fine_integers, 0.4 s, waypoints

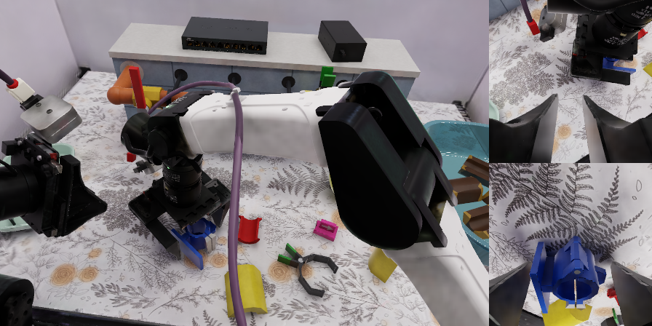R 213 108 17, 9 11 -99, 79 -61 0, 92. L 162 233 157, 76 -45 -47, -50 -87 2, 30. Camera -113 2 519, 72 5 -69, 11 -99 4
21273,10799,1746,-27562,-13577,-2077,9185,16243,23282,15747,23911,-6273,14362,2978

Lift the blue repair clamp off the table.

21329,10867,1649,-27556,-13572,-2114,5250,16243,23282,15747,23907,-6274,14371,2990
